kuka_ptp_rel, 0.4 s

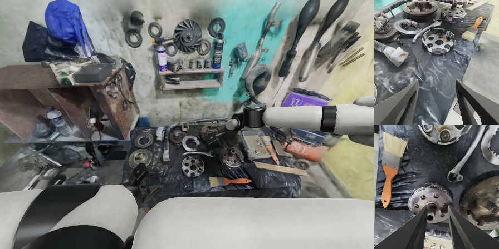R joints -57 43 -78 -103 -12 28 -60, 451 -103 109, -1 6 -100, 92 40 1, 31. L joints 38 109 -13 -132 38 -31 -3, 308 187 74, 51 -72 -47, -81 -58 0, 55. Torso joints 663. Base. Camera 64 63 634, 71 1 -70, 1 -100 0

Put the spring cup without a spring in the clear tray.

R: PTP_REL {A1 1.03, A2 -8.03, A3 -1.62, A4 -0.68, A5 -0.97, A6 7.90, A7 -0.12}
R: GRIP(30.1)
